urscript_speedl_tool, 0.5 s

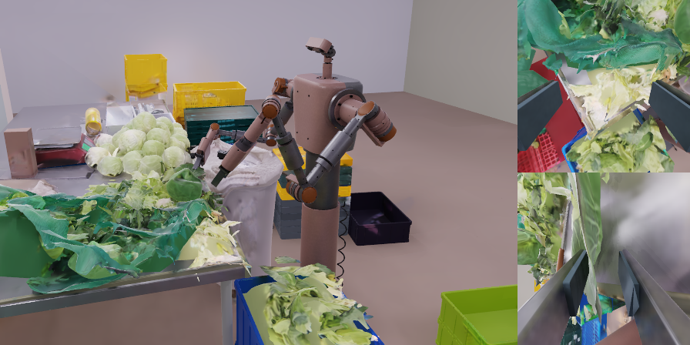R -327 789 2216, -29 56 -77, -11 78 61, 26. L -128 535 1415, -56 81 15, 27 1 96, 77. Camera 825, 0 34 94, 100 0 0

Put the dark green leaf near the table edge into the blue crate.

speedl(in_tool([-0.018, -0.152, -0.033, 0.06, -0.01, 0.00]), a=5) # right
rq_move(179) # right
speedl(in_tool([0.000, 0.000, 0.000, 0.00, 0.00, 0.00]), a=5) # left
rq_move(2) # left
